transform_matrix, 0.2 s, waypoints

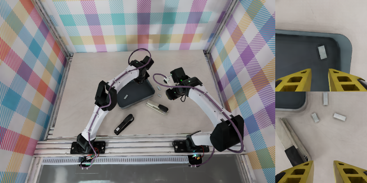R 277 -198 150, 34 12 -93, 47 -88 5, 23. L 442 -15 71, 35 -1 -94, 48 -86 19, 21. Camera -164 2 951, 50 0 -87, -1 -100 -1
right matrix: 0.814 0.475 0.335 0.277 0.461 -0.879 0.125 -0.198 0.354 0.053 -0.934 0.150; gripper: 0.023
left matrix: 0.802 0.482 0.352 0.442 0.518 -0.855 -0.010 -0.015 0.296 0.190 -0.936 0.071; gripper: 0.021

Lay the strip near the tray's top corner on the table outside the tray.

right matrix: 0.813 0.474 0.337 0.277 0.461 -0.879 0.125 -0.198 0.355 0.054 -0.933 0.150
left matrix: 0.759 0.577 0.302 0.454 0.613 -0.789 -0.034 -0.020 0.219 0.211 -0.953 0.059
